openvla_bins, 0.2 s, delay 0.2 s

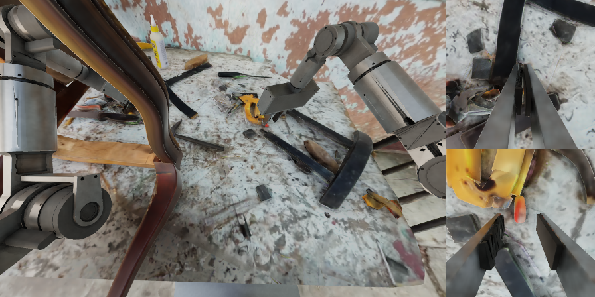R 180 -110 607, -14 39 91, 93 -25 25, 34. L -343 -181 582, 17 10 98, 87 44 -20, 2. Camera 482, 8 -53 -84

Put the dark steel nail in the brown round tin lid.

126 132 136 128 129 129 91 128 130 132 128 128 128 38
